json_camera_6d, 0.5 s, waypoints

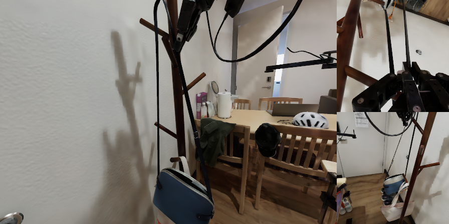R 27 -185 341, -43 86 28, -25 18 -95, 11. Camera 477, -9 -97 -24
{"arm": {"position": [0.027, -0.185, 0.341], "rotation": [0.867, 0.478, -0.141, -0.252, 0.178, -0.951], "gripper": 0.011}}

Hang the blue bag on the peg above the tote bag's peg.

{"arm": {"position": [0.057, -0.112, 0.417], "rotation": [0.852, 0.499, -0.156, -0.246, 0.120, -0.962], "gripper": 0.000}}
